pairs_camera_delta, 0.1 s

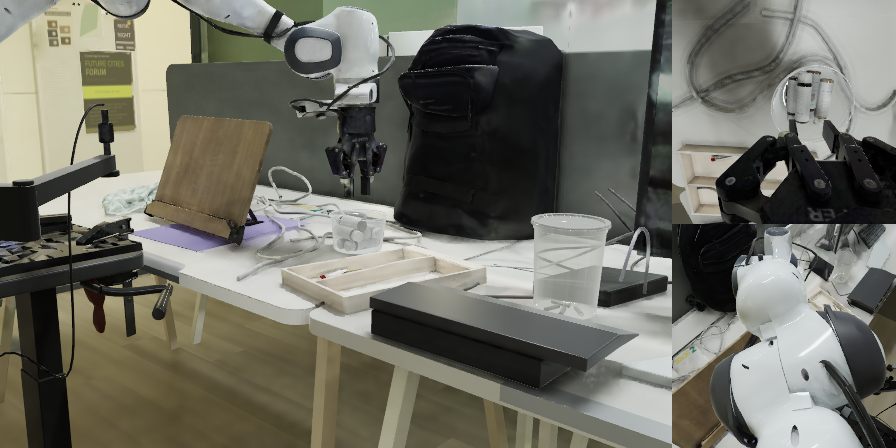R 42 -66 1355, 1 98 19, 80 -12 59, 37. Camera 337, 0 -98 -21

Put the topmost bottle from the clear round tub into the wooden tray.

position x=+1 y=+3 z=+2 rotation rx=+1.1 ry=+0.0 rz=+1.0 grip=+1
